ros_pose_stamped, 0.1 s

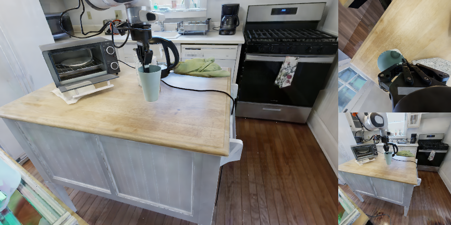R 552 -112 151, -7 -8 -99, 51 86 -10, 4. Camera 25 -564 383, 70 47 -53, 53 -85 -5
pose: {position: {x: 0.5525, y: -0.1121, z: 0.1509}, orientation: {x: -0.264, y: -0.963, z: 0.047, w: 0.026}}
gripper: {position: 0.0036}

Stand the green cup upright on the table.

pose: {position: {x: 0.5615, y: -0.1649, z: 0.1449}, orientation: {x: -0.211, y: -0.975, z: 0.063, w: 0.015}}
gripper: {position: 0.0000}
